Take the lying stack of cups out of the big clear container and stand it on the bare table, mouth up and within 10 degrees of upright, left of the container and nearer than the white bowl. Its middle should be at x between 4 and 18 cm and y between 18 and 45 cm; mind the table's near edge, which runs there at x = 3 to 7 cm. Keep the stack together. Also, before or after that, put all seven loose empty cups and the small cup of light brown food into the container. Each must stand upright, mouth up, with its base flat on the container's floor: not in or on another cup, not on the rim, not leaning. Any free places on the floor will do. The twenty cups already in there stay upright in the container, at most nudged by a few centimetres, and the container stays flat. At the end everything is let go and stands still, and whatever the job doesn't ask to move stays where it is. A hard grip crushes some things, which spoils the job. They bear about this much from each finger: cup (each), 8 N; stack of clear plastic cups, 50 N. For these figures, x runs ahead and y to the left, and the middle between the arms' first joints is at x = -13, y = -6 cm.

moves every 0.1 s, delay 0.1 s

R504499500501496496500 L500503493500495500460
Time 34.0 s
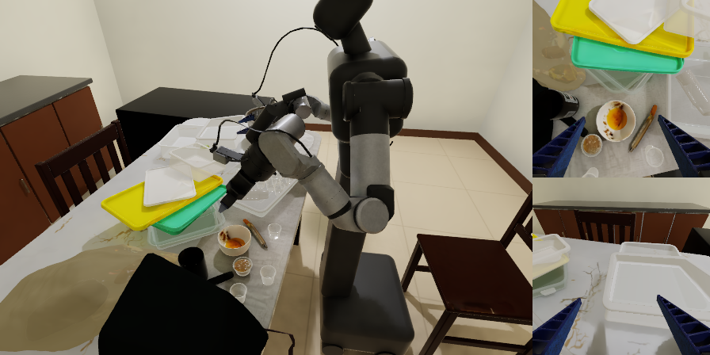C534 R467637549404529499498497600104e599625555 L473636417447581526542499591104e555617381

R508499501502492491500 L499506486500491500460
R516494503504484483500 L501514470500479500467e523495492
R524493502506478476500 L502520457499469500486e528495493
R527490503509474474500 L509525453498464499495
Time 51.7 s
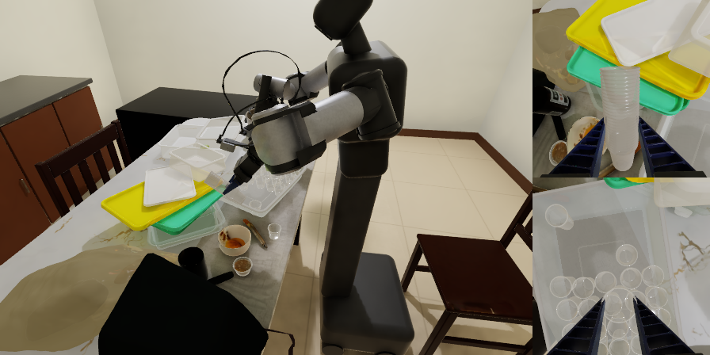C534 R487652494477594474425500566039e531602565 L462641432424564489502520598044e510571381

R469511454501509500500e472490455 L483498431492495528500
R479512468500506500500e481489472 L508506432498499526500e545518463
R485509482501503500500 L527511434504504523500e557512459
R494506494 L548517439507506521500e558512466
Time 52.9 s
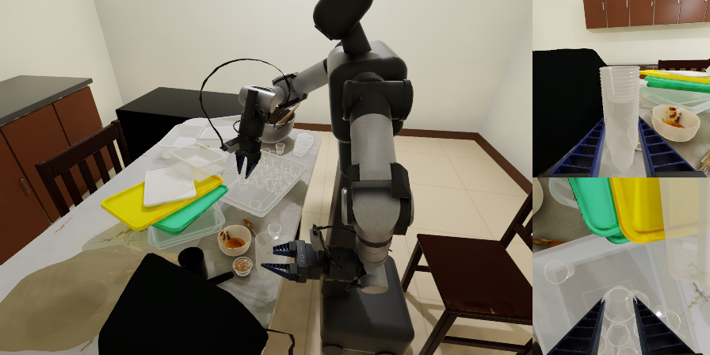C534 R477657480475594477431500573039e521598550 L497653379401487503503500600044e555597365

L501504498
hold
hold
hold
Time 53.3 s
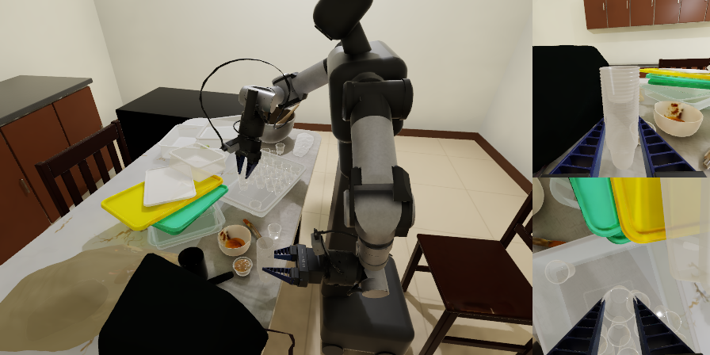C534 R477657480476594477431500572039e521598550 L498655379401486503503500600044e557600366

hold
R499508499 L500505500
R497515498 L500510500
R497526497 L500513500
R496533496 L500513500e515510506
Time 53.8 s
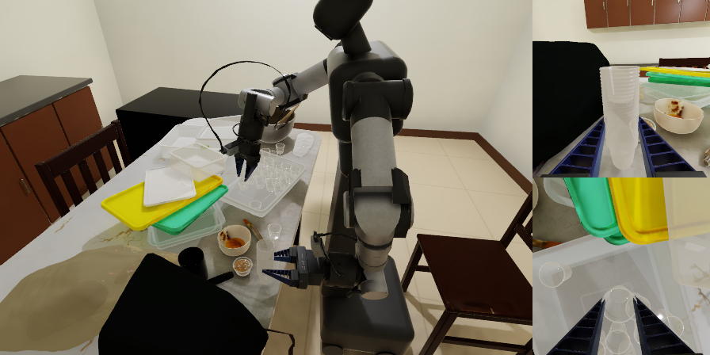C534 R476661479475594476431500573039e521599549 L498658379401487503503500600044e558602367

R498529497 L500509500e517506503
R499522498 L501505496
R500513498 L500502499
R501508499
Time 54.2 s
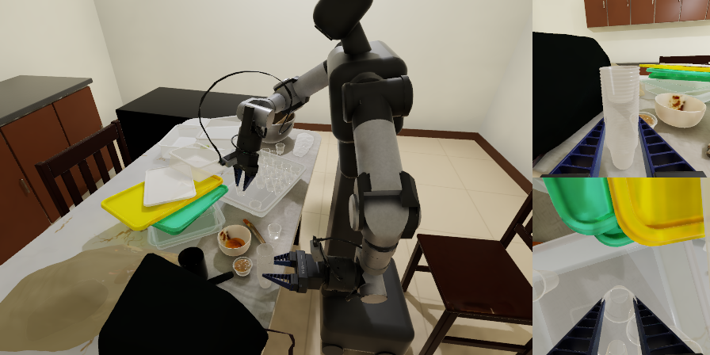C534 R475671478475594477431500573039e523602547 L498661378401487503503500600044e562604369

R501502499500500500514 L500500500500501500533e511500500
R501500499500500500511 L500501500500501500533e514500500
R503490500500500500506 L506499497500499500522
R504481501 L511497501
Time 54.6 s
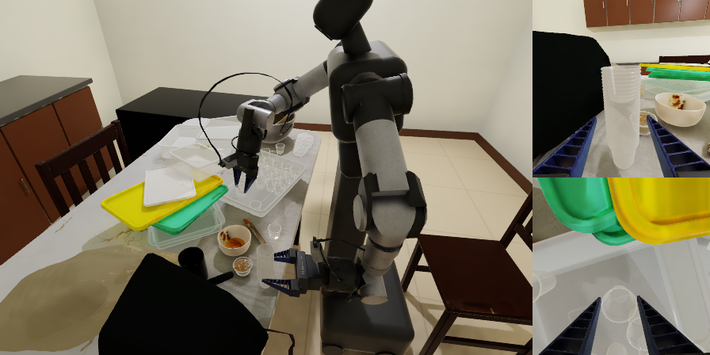C534 R475671478475594477432500573050e523602547 L498661378401486503503500600074e565604368

R505465507 L527491502
R509454513499501501500 L541485503
R513466535499510501500 L534486522501492492500e534478490
R519483553500517501500 L519488540501483484500e536477492
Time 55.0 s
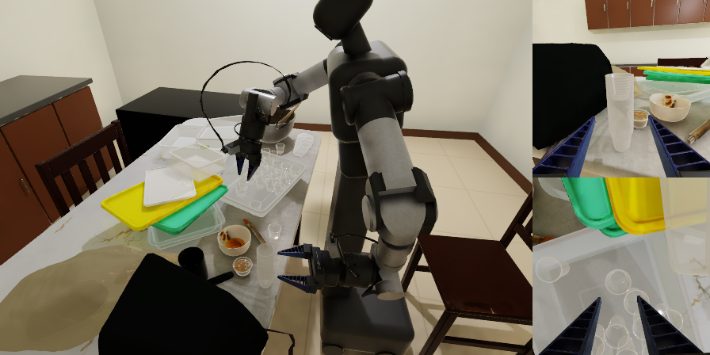C534 R478658484475594478434500576050e523599554 L509658380401489500500501600076e570602367

R524496565500519500506 L499485552504478480500
R524498565499519500506e533494555 L485486554505478478500
R524500568500519500500e538488555 L459488549506488480500
R524500567500516501500 L439491539506497482500e484514506
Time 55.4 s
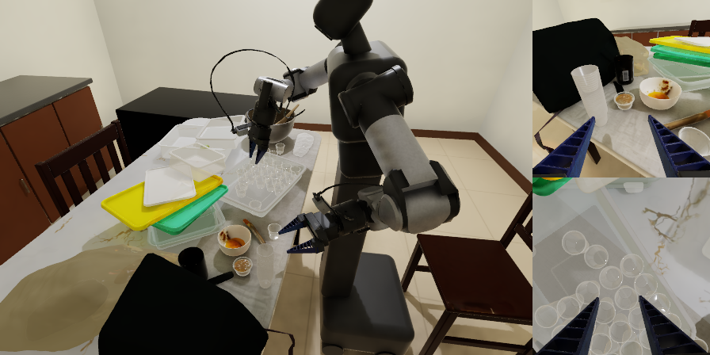C534 R488656514469594487462500592056e537596577 L508657401408527471471507596076e575601368

R525500567500514500500 L425490530505500485495e470518507
R525500568500513500500 L423490526505499485495
R523503564500513500500 L431488524504500484495
R522506561500513500500 L441488523504499482495
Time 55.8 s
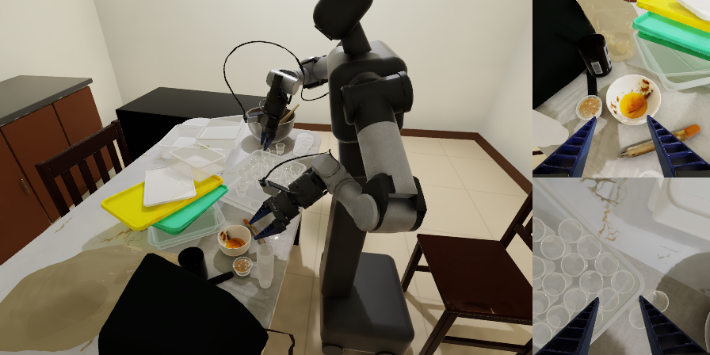C534 R497656538467594493478500598056e554589593 L486660412420554473475511596072e563607371

R516506543500509500500 L471488518507502476495
R511505528500506500500 L497488512509505471495e467495504
R505503511 L527489507510507467495e479487496
R502501504 L543489507511507465495
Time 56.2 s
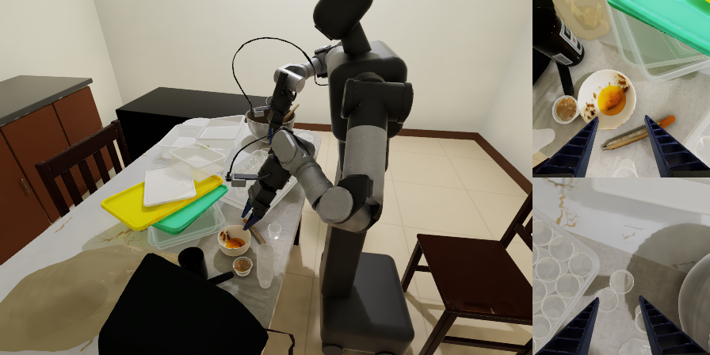C534 R503658554466594497490500599056e568580600 L486661422455588486490511599065e544608375

L548490504509507467495
L544492503508505471495e485476487
L523495499505501483500
L507498499504499492500
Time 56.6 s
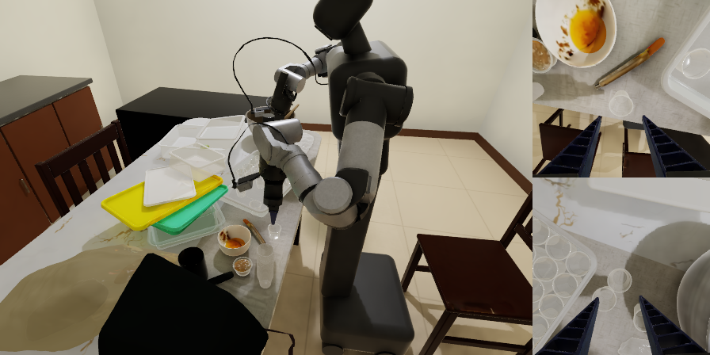C534 R503658554466594496490500599056e568579601 L508659424499600498505502600059e538602373

L497498499503498498500e499491494
L490498498501496503500e499491494
L488499498501496504500
L489499500501497504500
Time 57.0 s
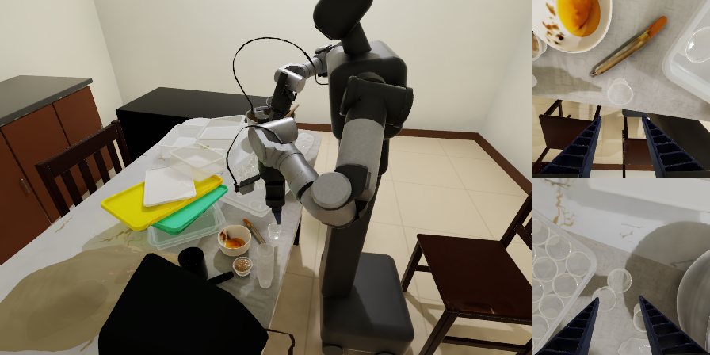C534 R503658554466594496490500599056e568579601 L510659424504600499507501600059e537599372

L488499499501496504500
L488498499501496504500
L493499500501497503500
L496500500
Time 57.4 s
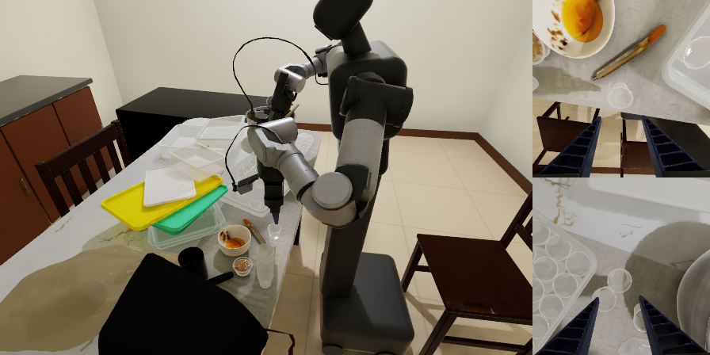C534 R503658554466594496490500599056e568579601 L508659424501600500504500600059e537599371

L498500500
hold
hold
hold
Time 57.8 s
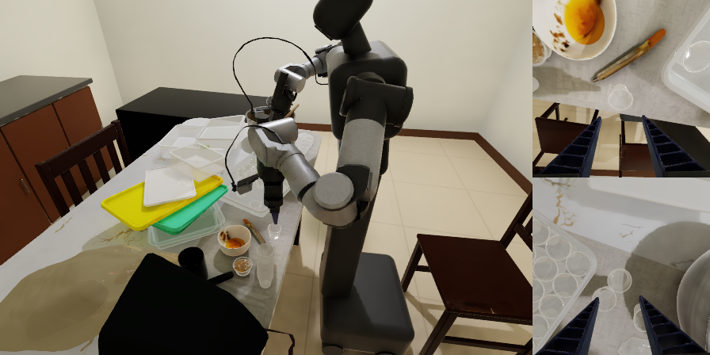C534 R503658554466594496490500599056e568580600 L507659424500600500503500600059e538599371

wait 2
R498508500500500500495
R495516500500500500495
R493527499500500499495
R491533499500500499495
R492529499500500499495
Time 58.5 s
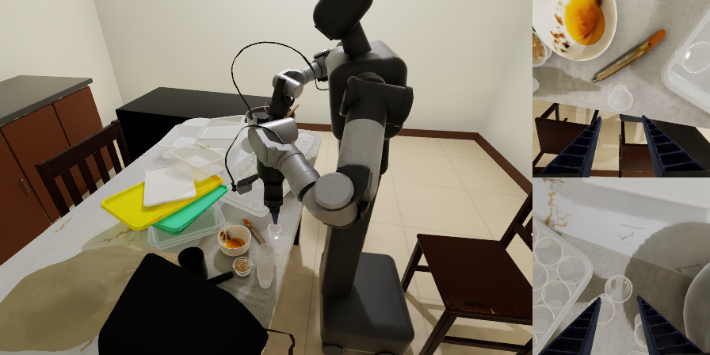C534 R500666554465594497490500599050e568585599 L507659424500600500503500600059e538599371

R494522499500500499495
R496511499500500500495
R499504499500500500495
R500501499500500500495
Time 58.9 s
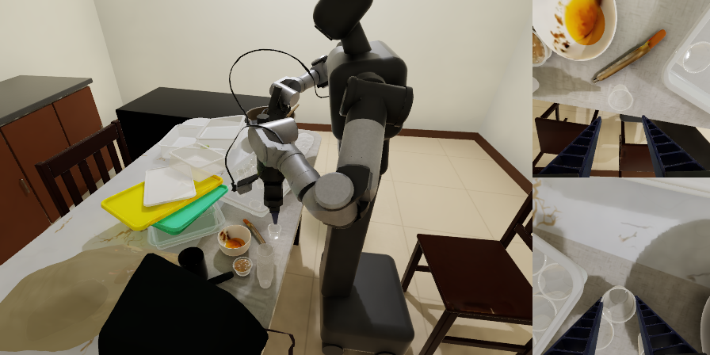C534 R497672554466594497490500599043e566590597 L507659424500600500503500600059e538599371

R501502499500500499495
R500494498500500499495
R499485498500500500495
R496464497500500501495
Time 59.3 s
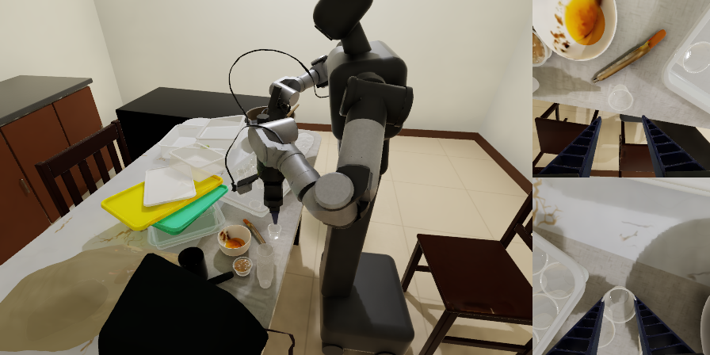C534 R498670553466594497490500600040e565588597 L507659424500600500503500600059e538599371

R494448495500500500508
R492446485500496501500
R493453476500493502500
R497473457500483501500e474509488
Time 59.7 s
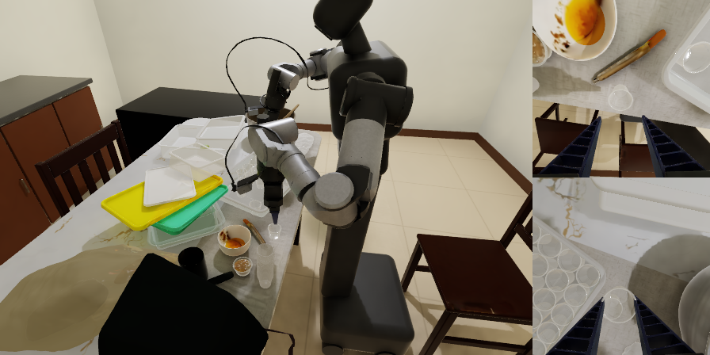C534 R497651548467594495486500599041e558584597 L507659424500600500503500600059e538599371

R498489442500474501500e467521480
R503500433499472500500
R505502434500472501500
R507503433500482500500
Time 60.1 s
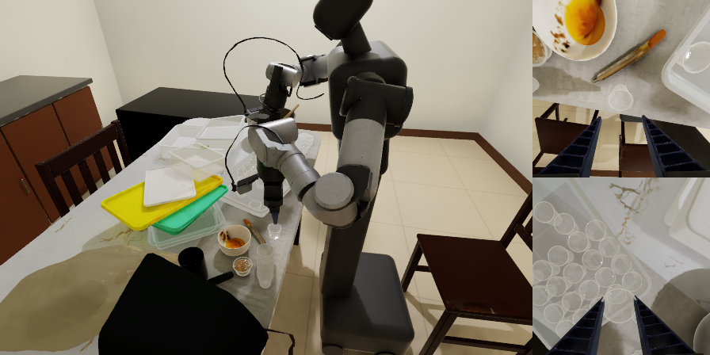C534 R497649523470594483450500587041e545591587 L507659424500600500503500600059e538599371

R509503433500493500500
R510505433500497500500
R511507434501496500500e460504447
R510512441501496500500e466498451
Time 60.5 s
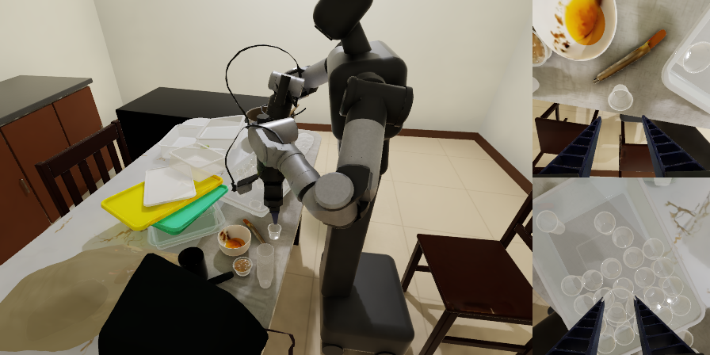C534 R500650499472594480445501584041e532598571 L507659424500600500503500600059e538599371

R507516446501496500500
R506516463
R503512477
R501506491e493492493
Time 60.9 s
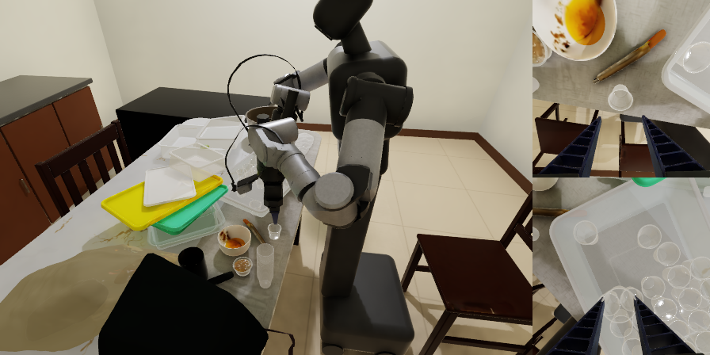C534 R503656479473594480442501581041e522599554 L507659424500600500503500600059e538599371

R500502497e493490499
R498500502
hold
hold
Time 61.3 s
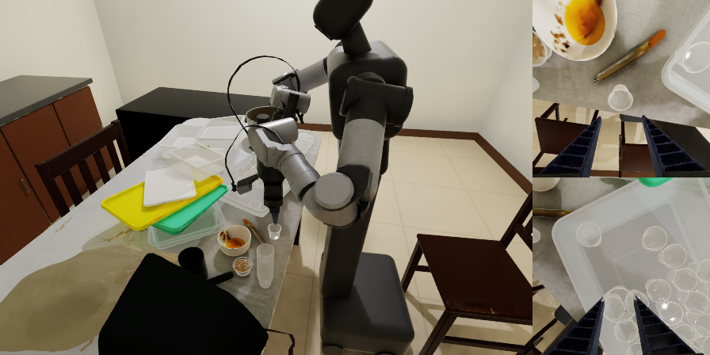C534 R503657478473594480442501581041e521597553 L507659424500600500503500600059e538599371

R498508500 L500507500500500500495
R496515499 L500515499500500500495
R494525498 L502526499500500499495e501495496
R493532496e504508498 L502533499500500499495e500493496
R496529498 L502528498499501499495
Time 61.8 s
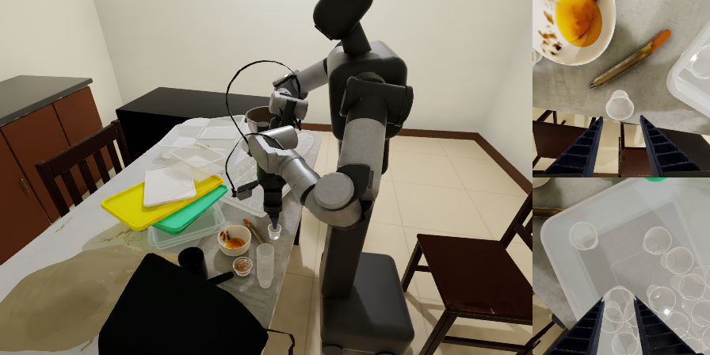C534 R501664477472594480442500581041e522599553 L507666424499600500503500600053e539599370

R498522499 L502521499500501499495
R500513499 L501511500500500499495
R501507500 L502504500500499499495e494491497
R501502499500499500514 L500501500500500500495e492488496
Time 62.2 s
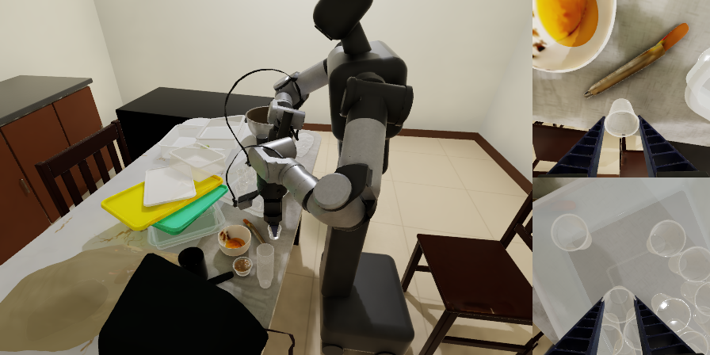C534 R500671477473594480442500581041e523601552 L507673424500600500503500600046e540599370

R501500499500499500510 L499500499499501500495
R501492500500500500505 L501500501500500500495
R502484501 L501500501500500500495
R504467505 L501492502500500500495e492489497
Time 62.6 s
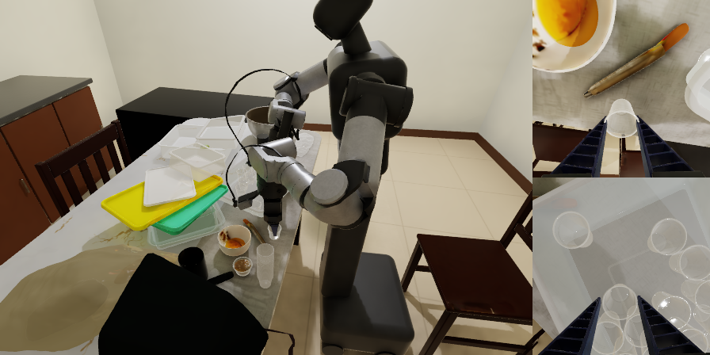C534 R501669477473594480442500581051e523600554 L507673424500600500503500600041e537596369

R507455509 L500484503500500500495e489484497
R507465528500499500500 L498464507500501500508
R506480548502499498500 L499449511
R507493563504500496505 L486453522500493502500
